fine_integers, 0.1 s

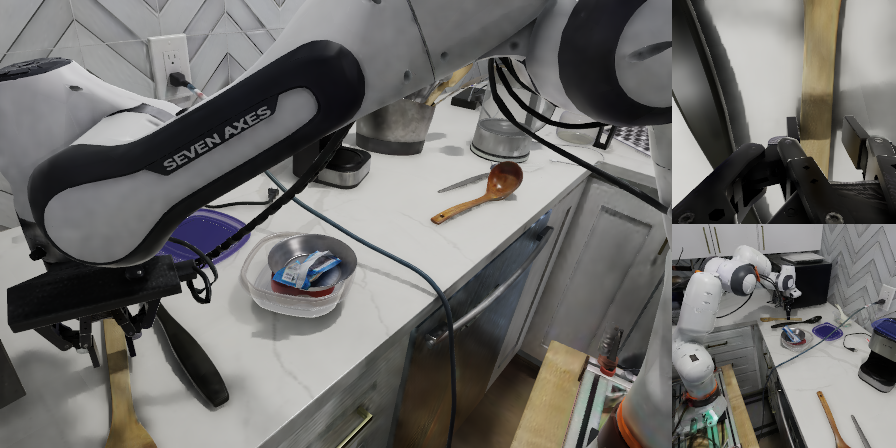R 589 345 24, 1 0 -100, 46 89 1, 36. Camera 159 509 468, 47 -70 -53, -81 -58 6
58889,34453,2388,7460,30462,72,3637

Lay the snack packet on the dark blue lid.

58447,33931,7035,7417,30571,-15,3678
